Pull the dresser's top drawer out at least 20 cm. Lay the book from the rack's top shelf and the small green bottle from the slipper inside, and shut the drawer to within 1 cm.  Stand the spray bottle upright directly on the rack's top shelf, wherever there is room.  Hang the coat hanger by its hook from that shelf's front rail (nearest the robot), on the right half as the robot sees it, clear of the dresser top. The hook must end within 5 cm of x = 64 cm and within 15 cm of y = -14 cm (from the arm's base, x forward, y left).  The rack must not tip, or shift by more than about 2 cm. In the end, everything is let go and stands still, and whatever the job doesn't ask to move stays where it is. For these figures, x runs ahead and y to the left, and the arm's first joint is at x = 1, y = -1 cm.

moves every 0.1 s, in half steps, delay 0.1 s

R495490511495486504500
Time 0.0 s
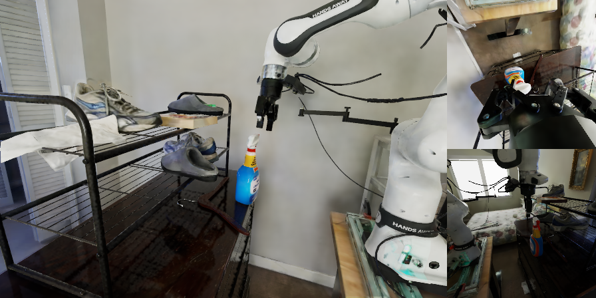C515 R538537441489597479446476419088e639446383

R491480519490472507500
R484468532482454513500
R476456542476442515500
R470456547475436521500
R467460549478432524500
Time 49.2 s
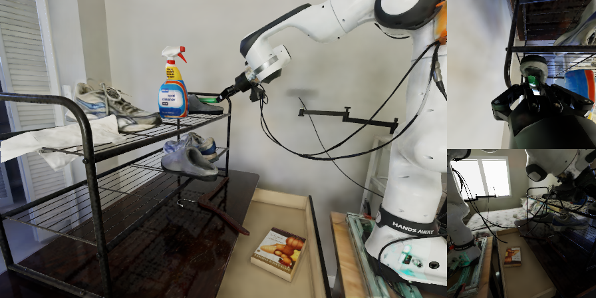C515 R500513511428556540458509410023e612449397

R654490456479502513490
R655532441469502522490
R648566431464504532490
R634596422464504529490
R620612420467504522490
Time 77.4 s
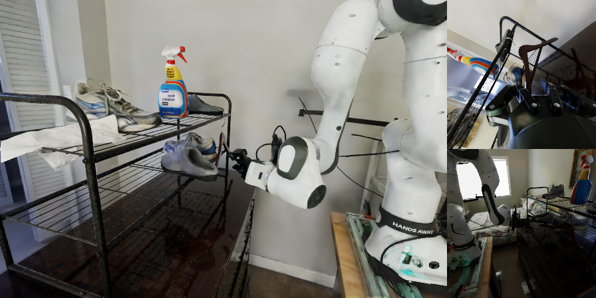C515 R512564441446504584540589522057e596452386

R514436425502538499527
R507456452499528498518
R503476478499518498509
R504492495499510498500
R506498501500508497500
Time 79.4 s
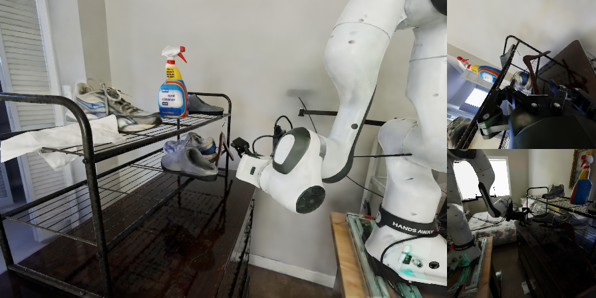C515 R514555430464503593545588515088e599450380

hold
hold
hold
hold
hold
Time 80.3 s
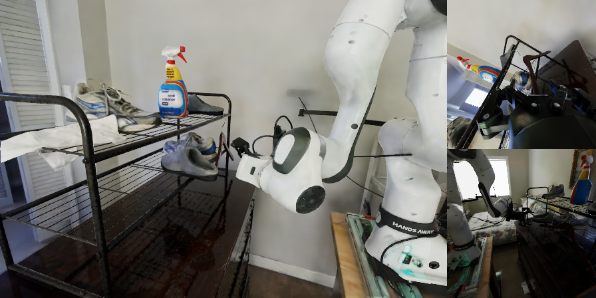C515 R514555430464503593545588515088e599450380

done
